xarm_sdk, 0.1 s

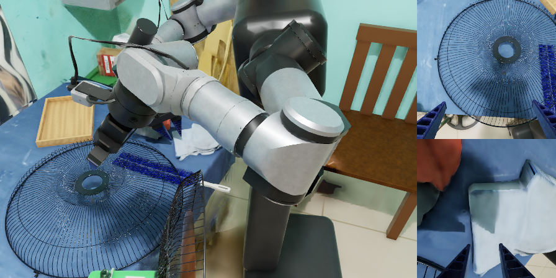R 274 -52 41, -33 -10 -94, -90 -27 34, 35. L 337 312 300, 53 -17 -83, -28 -96 2, 103. Camera 59 861 835, 8 -75 -66, -99 -11 0
right.set_servo_cartesian([274.3, -51.8, 40.8, 160.1, -0.1, -73.2])
right.set_gripper_position(284)
left.set_servo_cartesian([337.4, 311.7, 300.5, 178.7, -33.9, -15.4])
left.set_gripper_position(850)

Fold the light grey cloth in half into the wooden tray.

right.set_servo_cartesian([274.5, -53.7, 34.6, 160.1, -0.2, -73.6])
right.set_gripper_position(281)
